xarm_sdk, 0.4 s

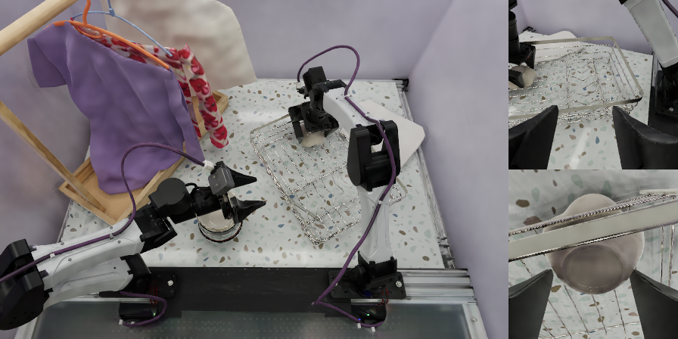R 464 -193 49, 28 3 -96, 25 -97 5, 86. L 169 -7 249, 35 -94 2, -94 -34 1, 60. Camera -164 0 952, 48 0 -87, 0 -100 0
right.set_servo_cartesian([463.9, -192.9, 48.7, 177.3, -16.2, 15.0])
right.set_gripper_position(837)
left.set_servo_cartesian([169.2, -7.4, 248.8, 15.2, -88.8, 94.9])
left.set_gripper_position(587)

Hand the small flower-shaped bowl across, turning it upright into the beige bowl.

right.set_servo_cartesian([471.2, -191.7, 57.4, 177.7, -19.1, 14.4])
right.set_gripper_position(850)
left.set_servo_cartesian([169.2, -7.4, 248.7, 15.6, -88.8, 94.6])
left.set_gripper_position(597)
